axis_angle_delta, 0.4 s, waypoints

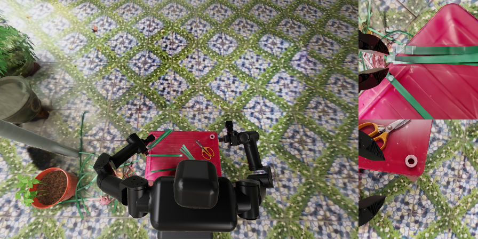R 419 -303 136, 26 4 -96, 17 -99 0, 67. L 334 343 29, 0 -1 -100, -73 -68 0, 26. Camera 28 57 1399, 41 0 -91, 1 -100 0

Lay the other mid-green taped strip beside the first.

right rotation: -0.03 0.77 0.64 0.1; gripper: 6.8
left position: 0.1 0.8 -0.3; rotation: 0.42 0.02 0.91 1.1; gripper: 2.6
